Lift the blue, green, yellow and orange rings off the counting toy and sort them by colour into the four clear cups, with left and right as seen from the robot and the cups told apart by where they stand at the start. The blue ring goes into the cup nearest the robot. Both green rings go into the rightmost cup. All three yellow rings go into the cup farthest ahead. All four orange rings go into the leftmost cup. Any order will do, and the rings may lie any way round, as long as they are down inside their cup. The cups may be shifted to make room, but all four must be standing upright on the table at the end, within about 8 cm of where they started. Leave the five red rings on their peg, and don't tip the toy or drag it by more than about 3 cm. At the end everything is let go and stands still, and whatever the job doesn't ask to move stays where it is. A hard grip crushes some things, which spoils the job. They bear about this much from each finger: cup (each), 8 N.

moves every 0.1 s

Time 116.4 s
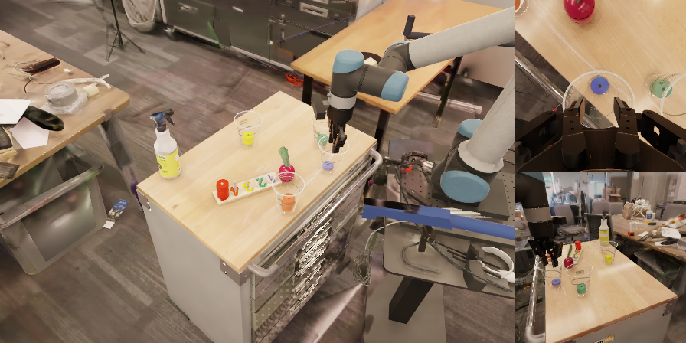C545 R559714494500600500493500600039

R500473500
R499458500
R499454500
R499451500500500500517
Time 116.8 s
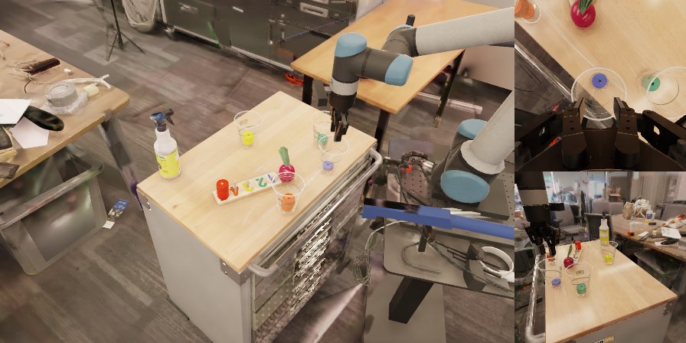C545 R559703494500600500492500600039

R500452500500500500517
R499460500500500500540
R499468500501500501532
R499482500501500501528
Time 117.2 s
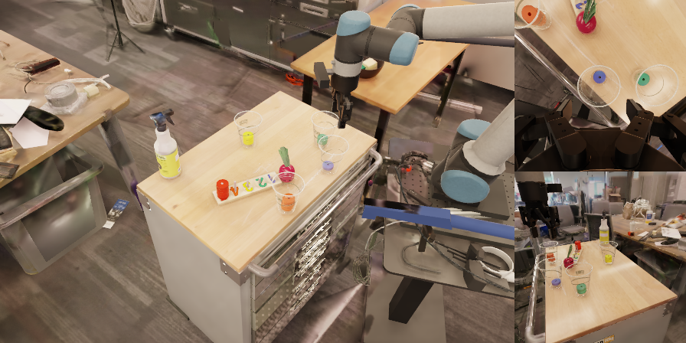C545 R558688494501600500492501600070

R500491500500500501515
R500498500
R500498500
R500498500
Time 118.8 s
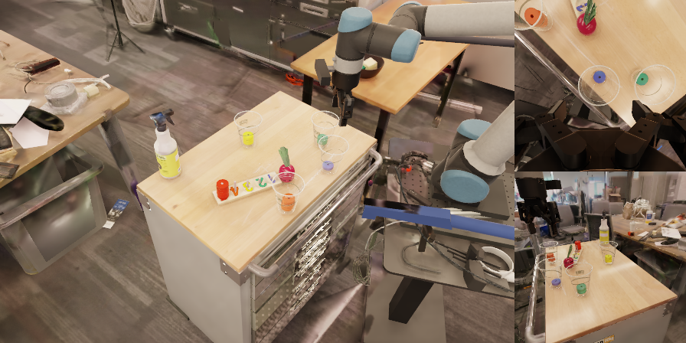C545 R559686494500600500492500600085

done
